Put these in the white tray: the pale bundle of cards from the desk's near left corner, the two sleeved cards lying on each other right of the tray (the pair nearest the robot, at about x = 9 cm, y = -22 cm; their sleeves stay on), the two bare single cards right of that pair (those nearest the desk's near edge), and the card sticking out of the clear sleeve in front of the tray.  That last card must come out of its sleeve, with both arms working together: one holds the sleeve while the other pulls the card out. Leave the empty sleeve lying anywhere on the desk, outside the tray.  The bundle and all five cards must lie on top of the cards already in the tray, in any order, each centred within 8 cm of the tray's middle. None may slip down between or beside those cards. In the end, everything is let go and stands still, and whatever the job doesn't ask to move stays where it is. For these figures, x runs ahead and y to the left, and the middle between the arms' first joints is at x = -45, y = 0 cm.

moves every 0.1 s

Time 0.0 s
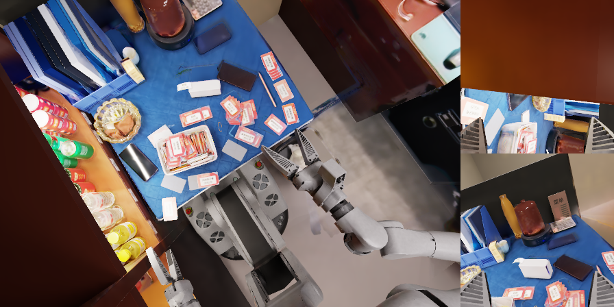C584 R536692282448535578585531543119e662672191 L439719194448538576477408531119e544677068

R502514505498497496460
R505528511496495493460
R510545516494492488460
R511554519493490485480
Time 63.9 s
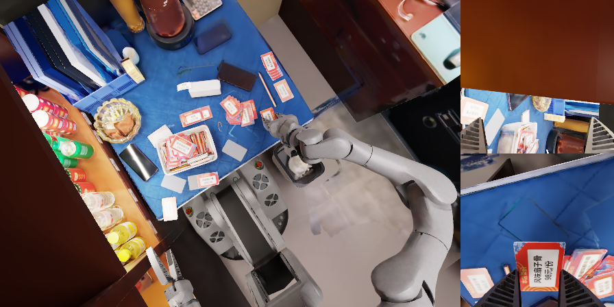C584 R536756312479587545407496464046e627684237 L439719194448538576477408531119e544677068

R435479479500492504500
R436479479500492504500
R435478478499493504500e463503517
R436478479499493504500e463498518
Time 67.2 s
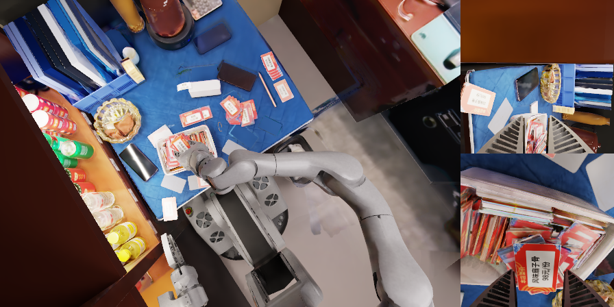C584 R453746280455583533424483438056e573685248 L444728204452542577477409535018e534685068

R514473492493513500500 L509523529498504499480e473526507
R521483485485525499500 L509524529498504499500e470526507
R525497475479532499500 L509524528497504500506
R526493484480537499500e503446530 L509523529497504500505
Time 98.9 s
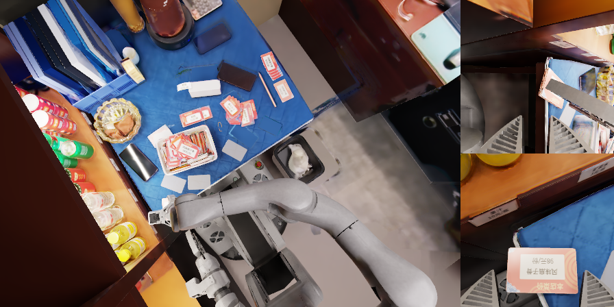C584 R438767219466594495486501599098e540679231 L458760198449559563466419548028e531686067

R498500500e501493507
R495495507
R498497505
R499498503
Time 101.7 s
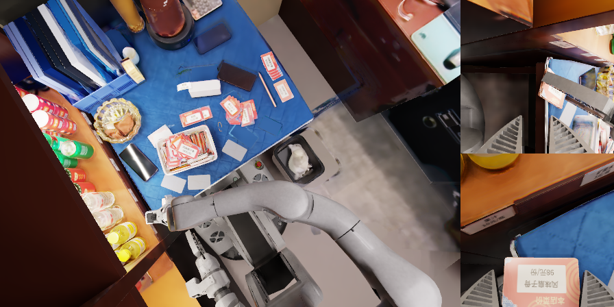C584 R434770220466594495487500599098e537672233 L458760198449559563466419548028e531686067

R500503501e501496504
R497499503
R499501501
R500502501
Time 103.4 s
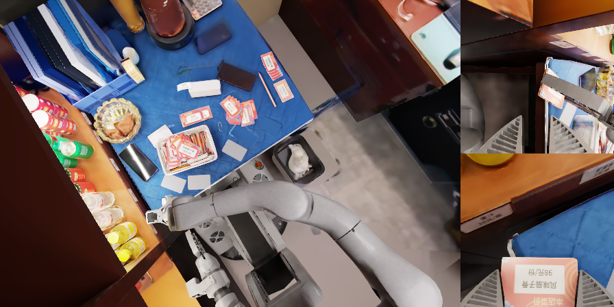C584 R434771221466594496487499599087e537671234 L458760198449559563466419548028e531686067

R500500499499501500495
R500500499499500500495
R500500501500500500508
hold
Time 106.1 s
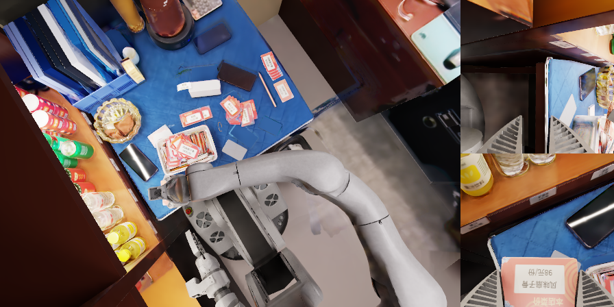C584 R440744243458590493487502599087e552657252 L458760198449559563466419548029e531686067

R515486571500501505500
R516491569499501504500
R517493567499501504500
R515492566500501505500
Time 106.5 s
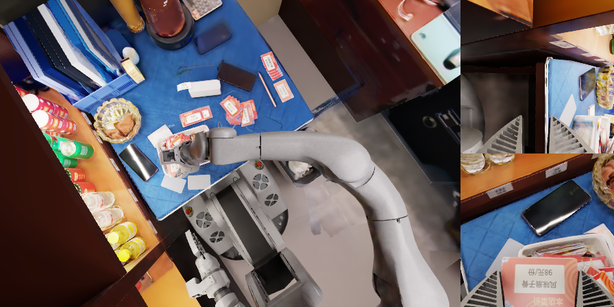C584 R447741269453588491486502599087e563653259 L458760198449559563466419548029e531686067

R512500552500501504500
R509508539
R505517521
R503523510e499517496
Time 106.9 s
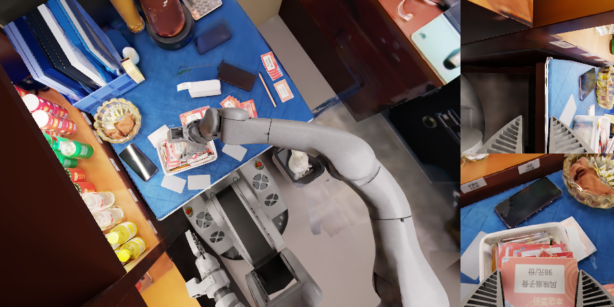C584 R450743283450586493487501599087e566654260 L458760198449559563466419548029e531686067

R502517501e500514497
R502510498
R500504498
R500502499
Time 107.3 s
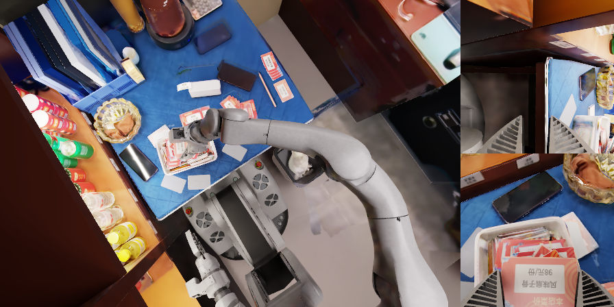C584 R450746283450586492487502599087e566656259 L458760198449559563466419548029e531686067

R500502499
R500502499
hold
hold
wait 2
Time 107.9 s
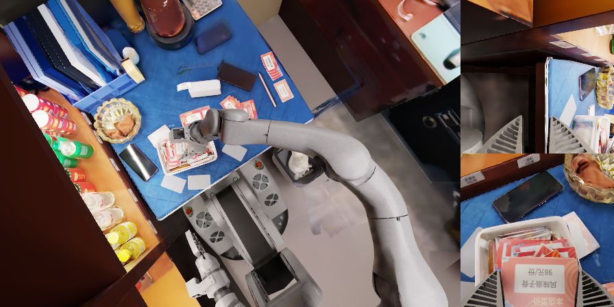C584 R450747283450586492487502599087e566657259 L458760198449559563466419548029e531686067

R500500500500500501514
R500500500500500501512
R501501500500500500507
hold
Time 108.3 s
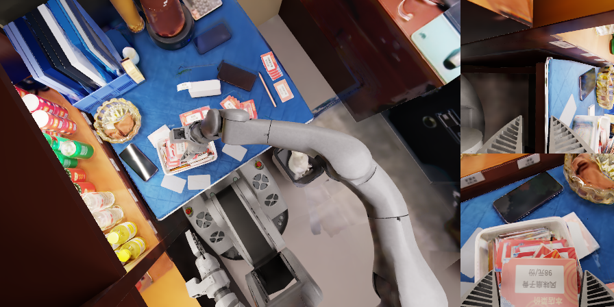C584 R450747283450586492487502599098e567657259 L458760198449559563466419548029e531686067

hold
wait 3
R502487500
R504474499
R520465497
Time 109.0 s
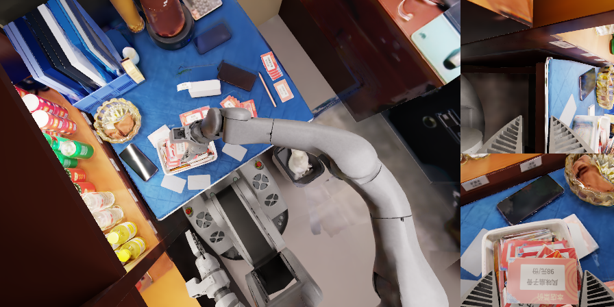C584 R452741282450586491487502599098e570654261 L458760198449559563466419548029e531686067

R537465494
R547471495
R548475495
R538481496
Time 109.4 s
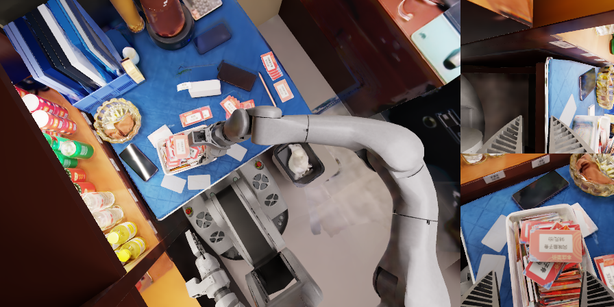C584 R469731278450586491487502599098e587649264 L458760198449559563466419548029e531686067

R528485498
R514491500e513501499
R504495501e504503499
R502502498
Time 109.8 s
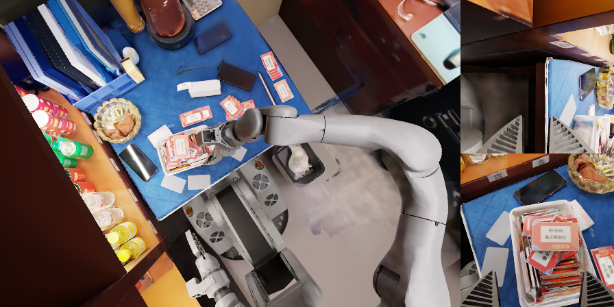C584 R474728278450586492487501599098e593648264 L458760198449559563466419548029e531686067

R501502498
hold
hold
hold
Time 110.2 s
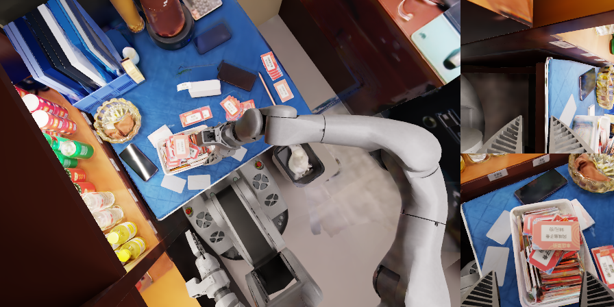C584 R474728278450586492487502599098e593648264 L458760198449559563466419548029e531686067

hold
hold
hold
hold
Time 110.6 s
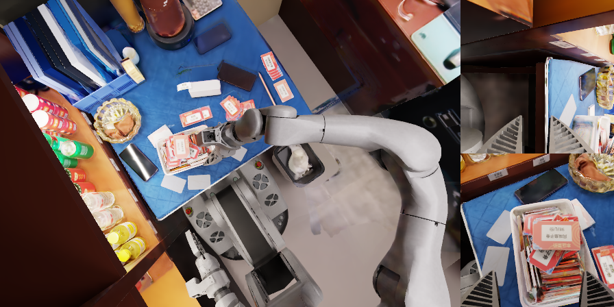C584 R474728278450586492487502599098e593648264 L458760198449559563466419548029e531686067

hold
hold
hold
hold
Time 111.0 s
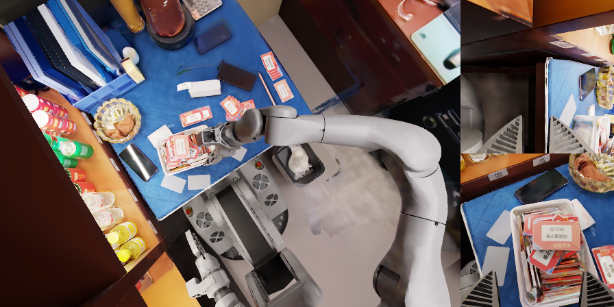C584 R474728278450586492487502599098e593648264 L458760198449559563466419548029e531686067

done
